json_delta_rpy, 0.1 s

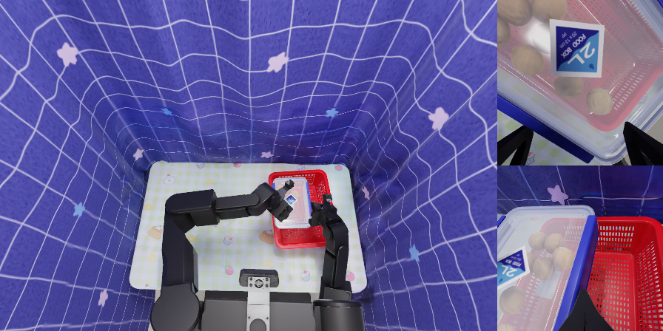R 416 -213 209, 78 33 -53, 27 -94 -19, 0. L 387 -78 216, -1 -30 -95, -70 -68 22, 81. Camera 21 8 1299, 46 3 -89, 3 -100 -2

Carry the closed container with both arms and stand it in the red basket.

{"right": {"position": {"x": 1.7, "y": -1.9, "z": 0.4}, "rotation": {"roll": -0.1, "pitch": -0.1, "yaw": -0.4}}, "left": {"position": {"x": 1.6, "y": -1.9, "z": 0.7}, "rotation": {"roll": -0.2, "pitch": 0.0, "yaw": 0.2}, "grip": 0.80}}
